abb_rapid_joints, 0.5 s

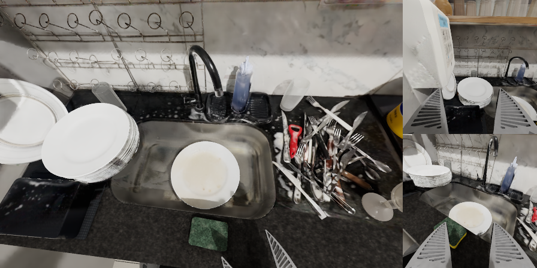R joints -157 -42 45 -156 46 -30 10, 372 -211 287, 75 42 -51, 53 -85 7, 97. L joints 141 8 -139 -168 -140 63 1, 271 335 554, 93 0 -36, 1 -100 1, 119. Camera 406 -132 717, 49 9 -87, 9 -99 -6
T_ROB_R: MoveAbsJ [-156.6,-41.9,45.5,-156.0,46.2,-29.7,10.0], vmax, fine, tool0;
T_ROB_R: g_MoveTo 96.9;
T_ROB_L: MoveAbsJ [141.4,7.6,-139.1,-167.7,-139.6,63.0,1.0], vmax, fine, tool0;
T_ROB_L: g_MoveTo 119.1;

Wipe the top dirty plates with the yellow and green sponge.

T_ROB_R: MoveAbsJ [-150.6,-57.9,49.9,-144.9,47.4,-31.3,25.9], vmax, fine, tool0;
T_ROB_R: g_MoveTo 97.7;
